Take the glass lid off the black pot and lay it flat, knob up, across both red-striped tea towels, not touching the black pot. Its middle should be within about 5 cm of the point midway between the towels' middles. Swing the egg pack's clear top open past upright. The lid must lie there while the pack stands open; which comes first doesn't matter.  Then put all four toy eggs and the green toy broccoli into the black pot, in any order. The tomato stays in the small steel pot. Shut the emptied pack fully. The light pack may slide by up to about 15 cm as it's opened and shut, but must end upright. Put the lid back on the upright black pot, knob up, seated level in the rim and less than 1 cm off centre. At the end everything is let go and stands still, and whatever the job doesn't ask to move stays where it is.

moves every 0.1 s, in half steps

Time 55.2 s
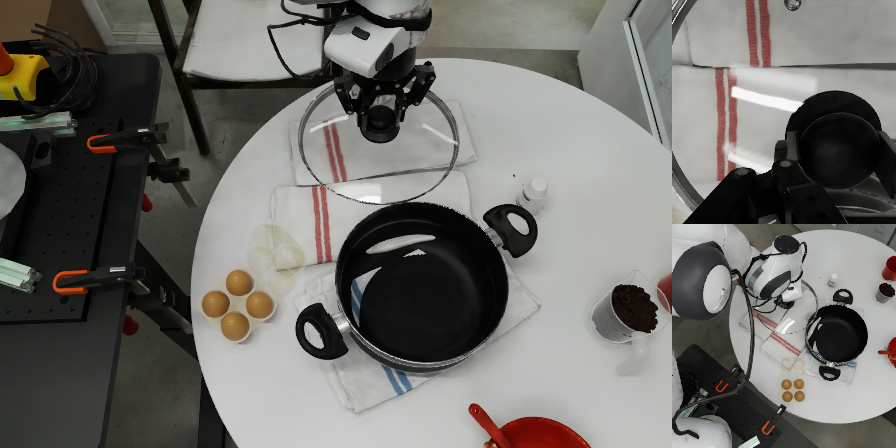C563 R515648367499600501599501516046e438497363

R474484552499520499490
R481512539499516499490
R487540523499514499490
R492558517499514499490
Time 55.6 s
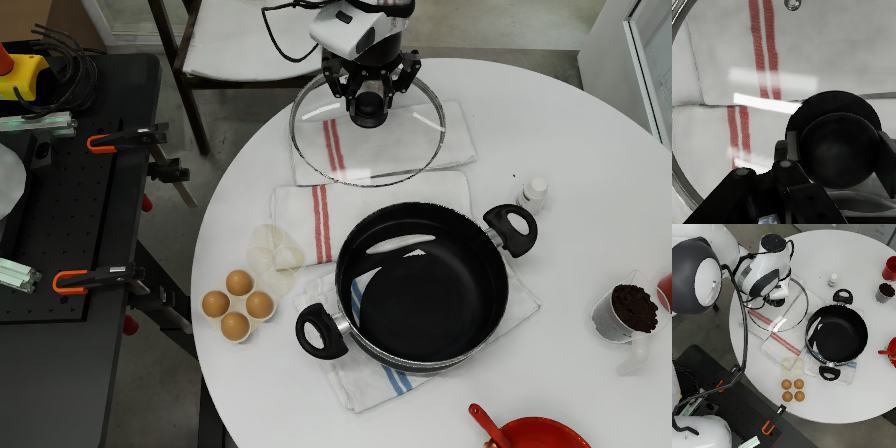C563 R511650376499600501600501509046e436498367

R499576510499512499490
R506584505500510497490
R511584502500508497490
R515578498500506497490
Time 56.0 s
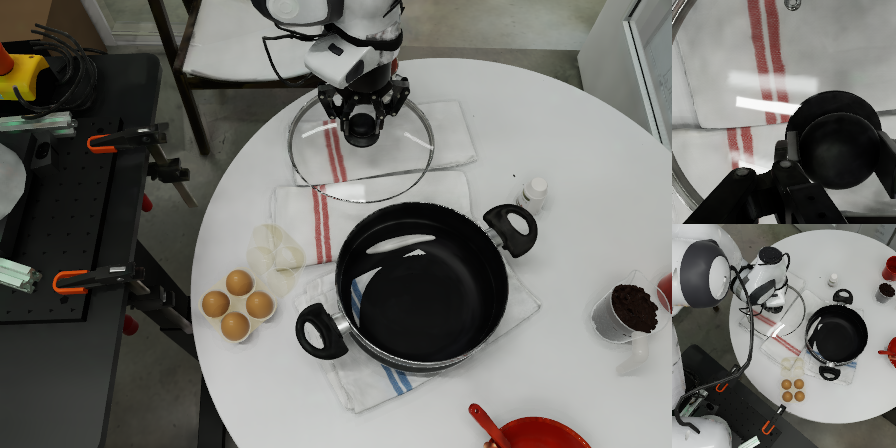C563 R508665377499600500600501505046e442508371

R517568499
R519554503
R517540505
R516528506
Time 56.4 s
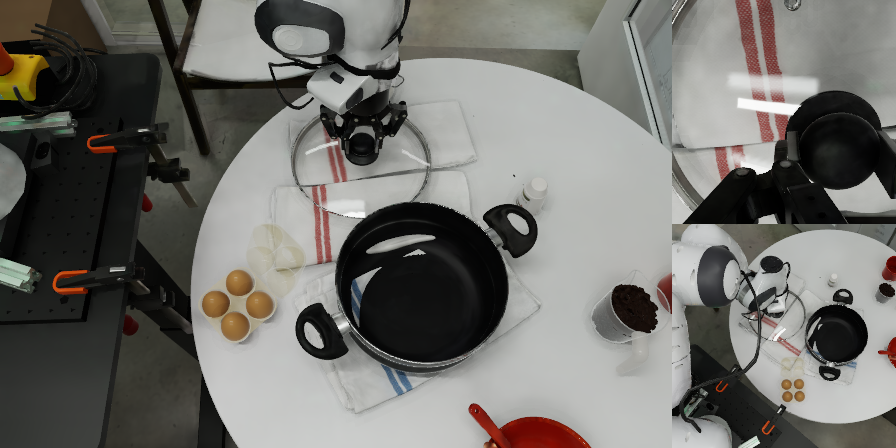C563 R509676376499600499600501504046e447517372

R514516505
R514510505
R513506504
R511504502
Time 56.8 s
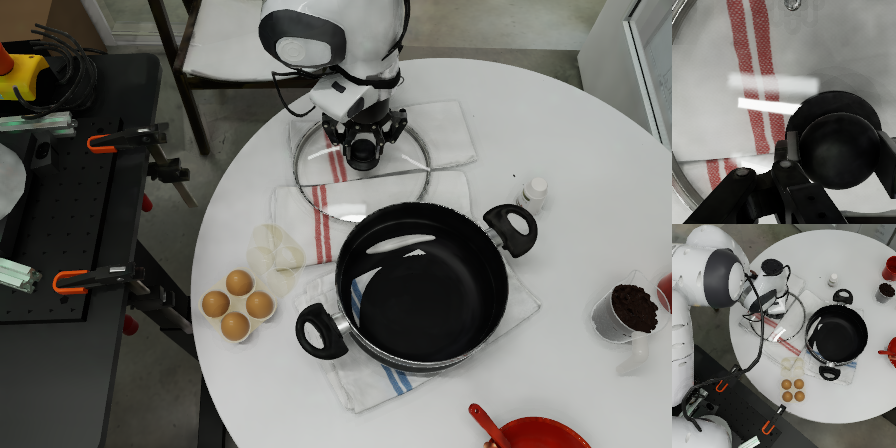C563 R509680376499600500600501504046e448521372

R510504504
R510500504
R509498502
R506500503
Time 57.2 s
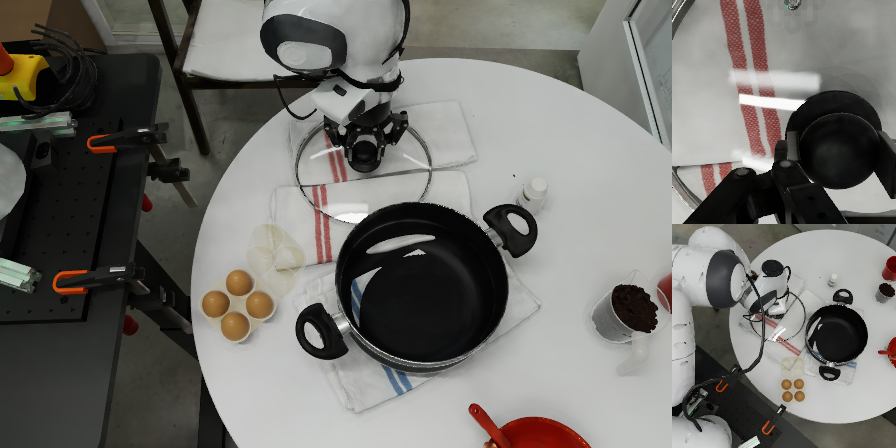C563 R510681376500600500600500504046e449522372

R504500501
R504498501
R504498501500500500522
R504498501500500500522
R504498501500500500522
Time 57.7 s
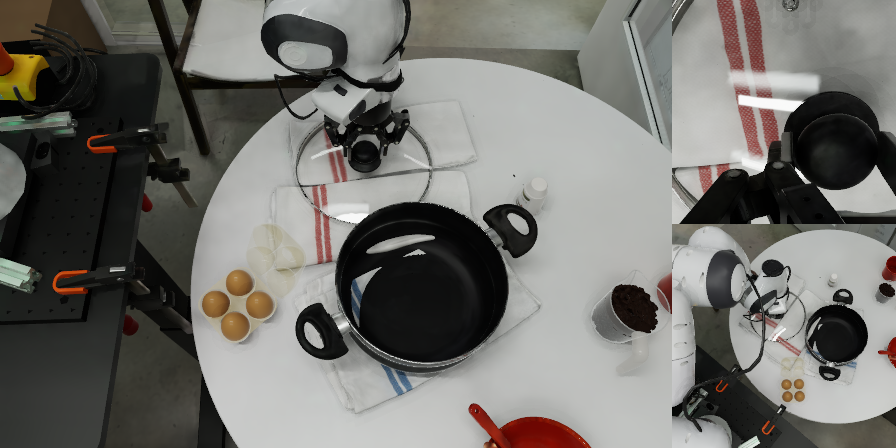C563 R510681377500600500600500504052e449522372

R501498501500500500516
R497498497500500500507
R496500496
R494500497
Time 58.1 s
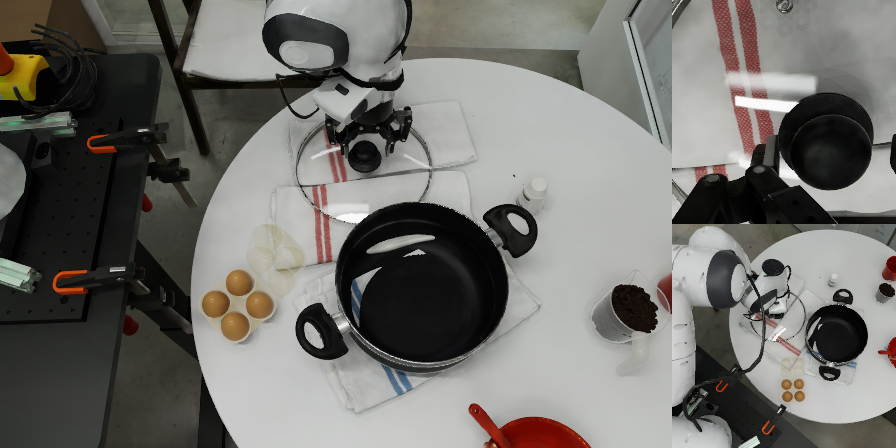C563 R511681377501600500600499504068e449522372

R494500497
R496498499
R496498499
R496498499
R496498499
R497498500
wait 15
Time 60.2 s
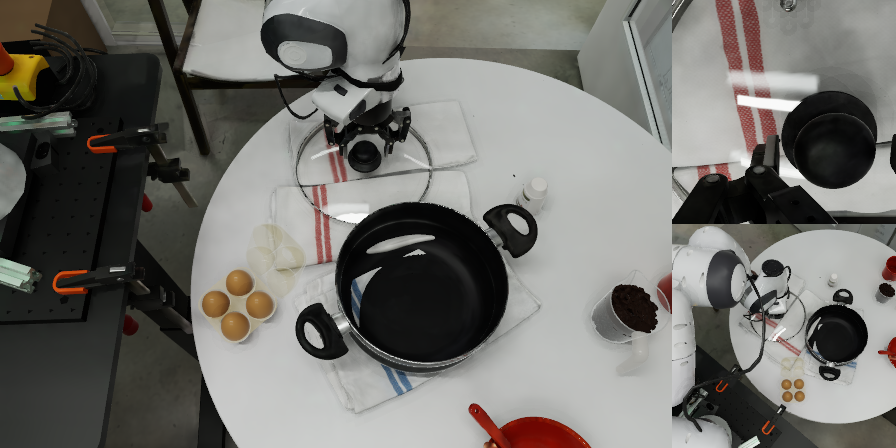C563 R511681377501600500600499504068e449522372

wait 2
R500454508
R501406514
R504384549500500503489
R501376582499500504489
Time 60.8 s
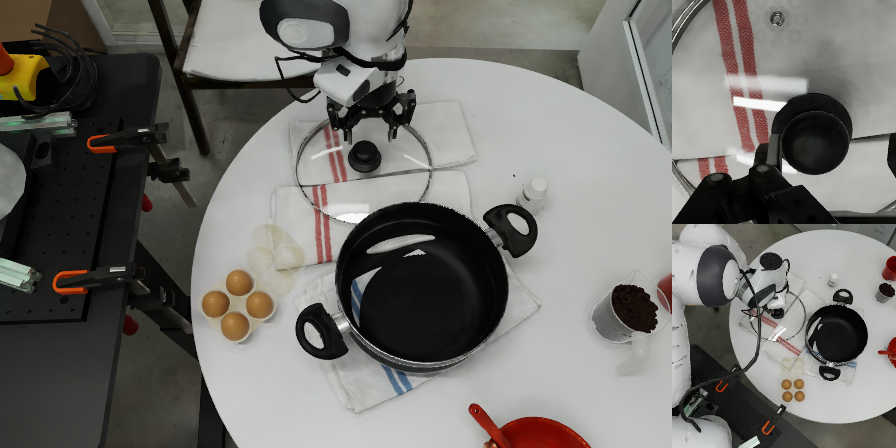C563 R512671381502600502600498505061e445515373

R497412598499502504491
R496452599496502504500
R497488589493502505500
R504508555492502503500
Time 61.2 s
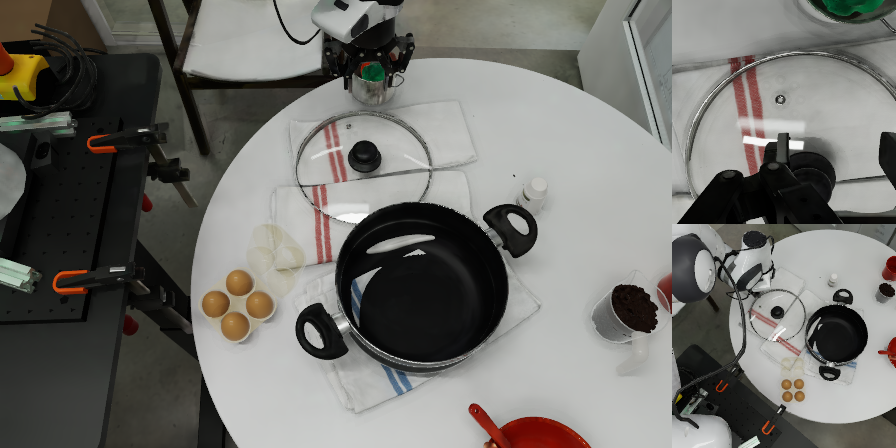C563 R511661398501600504600499505057e438509377

R515516555492502503500
R523520561492504503500
R527522571492504503500
R527522562492502500500
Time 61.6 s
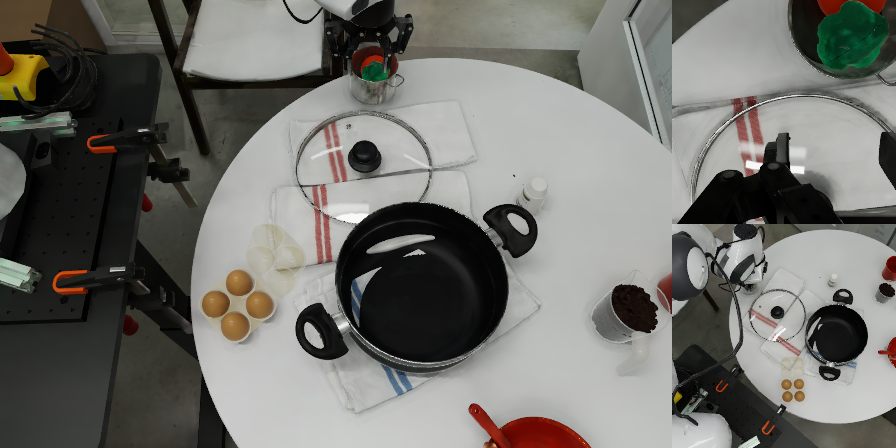C563 R511661408500600504600500505057e436511381

R524524557492502500500
R522524547492502500500
R523524540490502502500
R523522534490502502500
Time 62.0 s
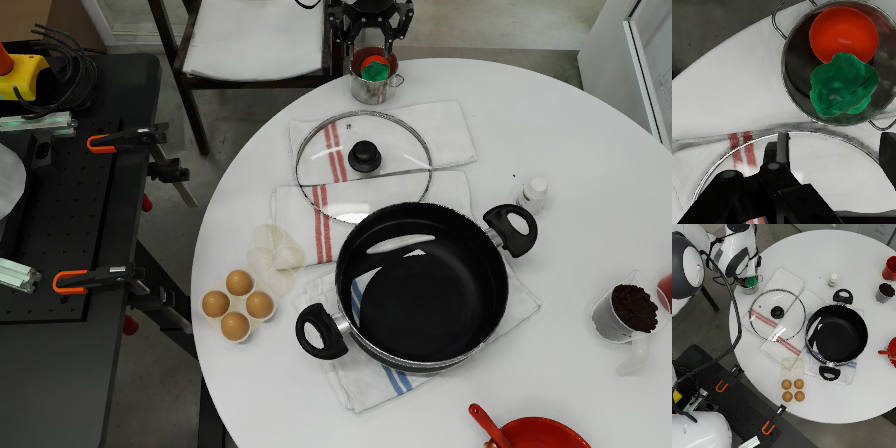C563 R512662416500600505600500505057e435515384

R523520529490502502500
R521518522490502499500
R519518518490502499500
R516518515490502499500
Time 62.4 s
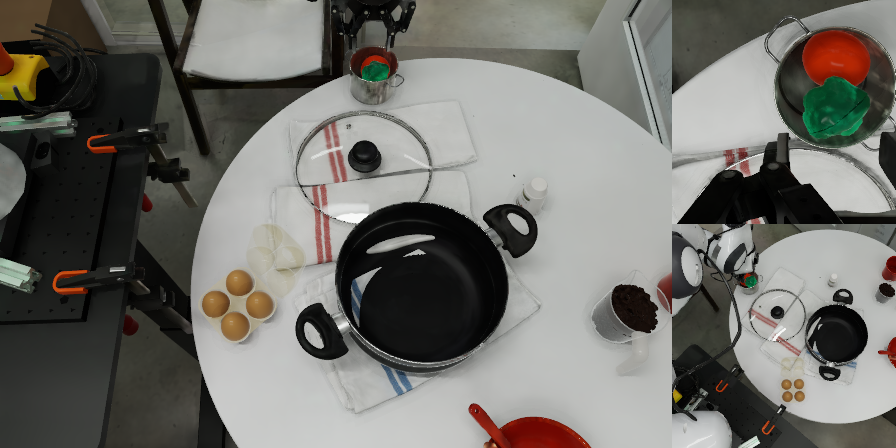C563 R513662421500600504600499505057e435517385

R515518516492502500500
R515516516490502502500
R515516511490502502500
R514516505492502500500
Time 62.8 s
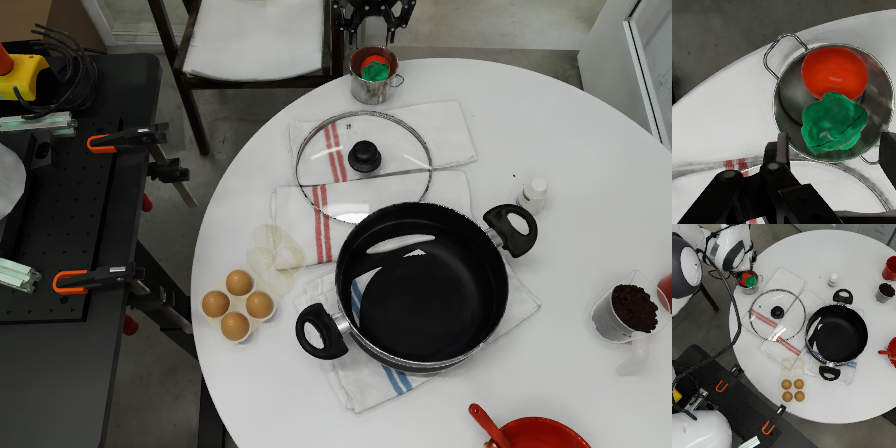C563 R513663423500600504600500504057e435518386

R514516499490502499500
R513516495490502499500
R513516495490500499500
R513514495492500500500
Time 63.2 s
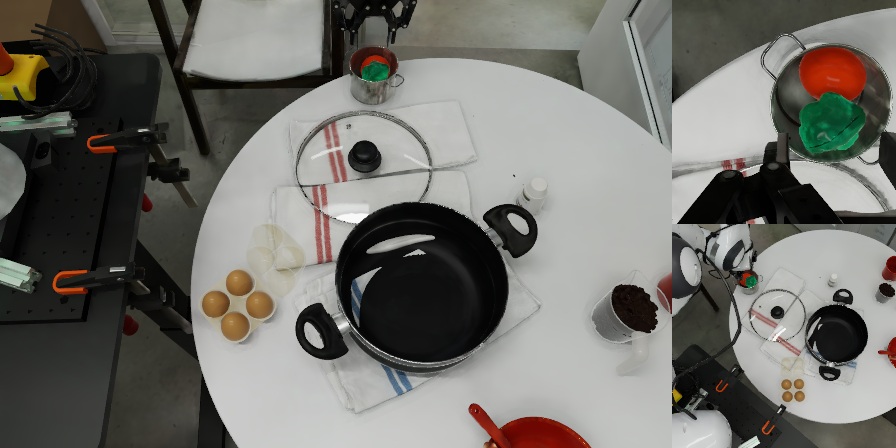C563 R514663423500600503600500505057e435519387

R510514498492502500500
R507510498
R506506500
hold
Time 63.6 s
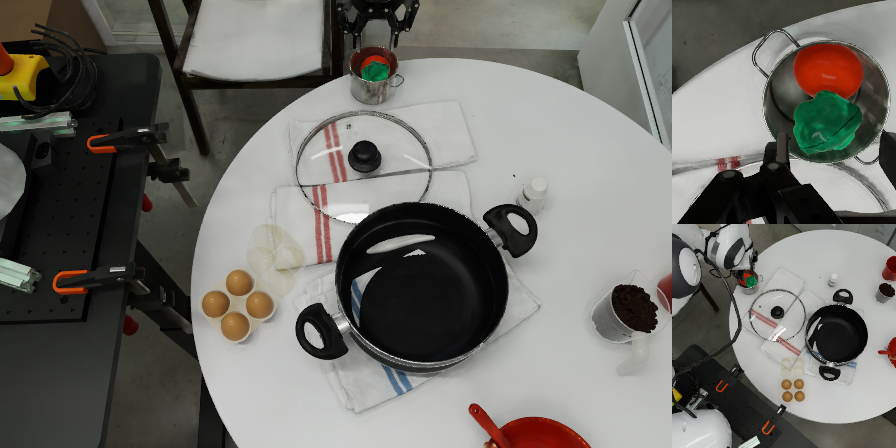C563 R515665423500600500600500504057e435522388

hold
R499496499
R499496499
R496496499
R496496499
R496496499
R496496499
R496496499
R496496499
R496496499
R496496499
R496496499
R496496499
R496498499
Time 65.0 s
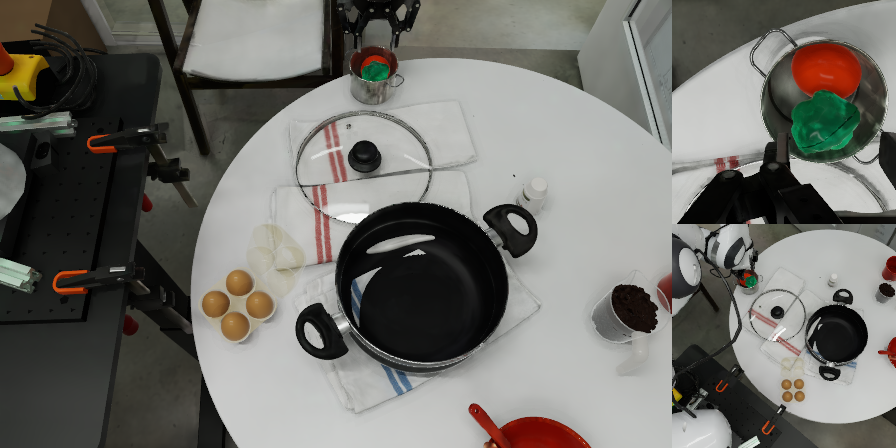C563 R515665423500600499600500504057e435522388

hold
hold
hold
hold
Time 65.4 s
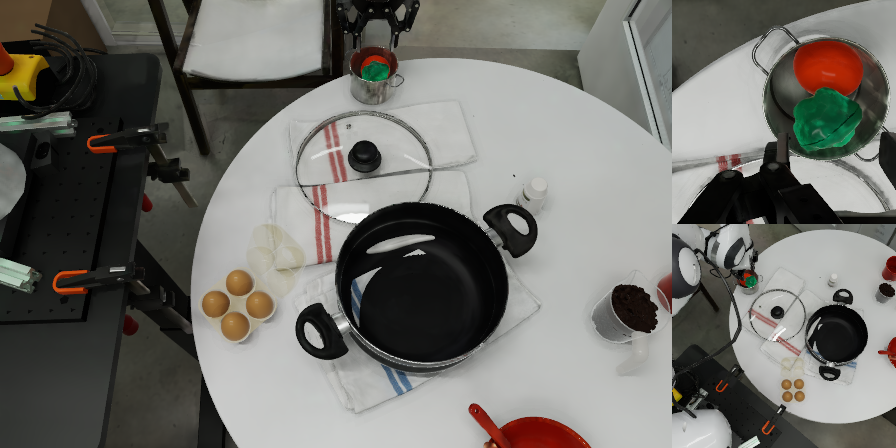C563 R515665423500600499600500503057e435522388

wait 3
R502514504501486499500
R503530506501472499500
R506544505501472499500
R510556504501478499500
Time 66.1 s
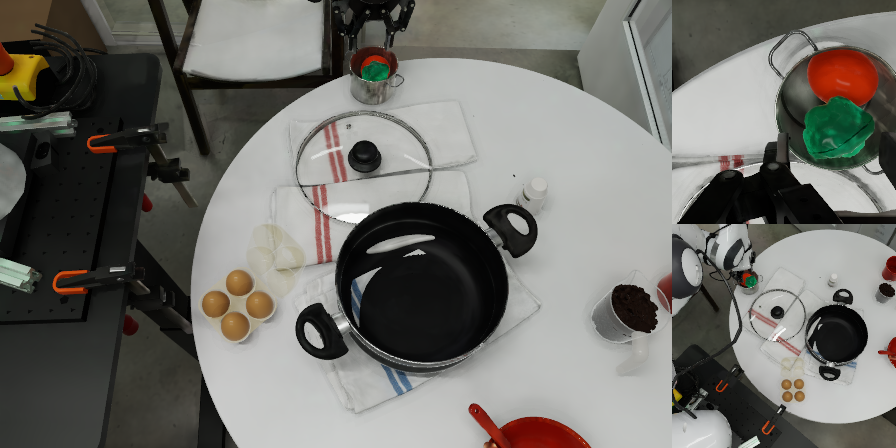C563 R513666423498600500599502513057e436522388

R517564502501486496500
R521566503501490496500
R524564506503494494500
R524558509503494494500
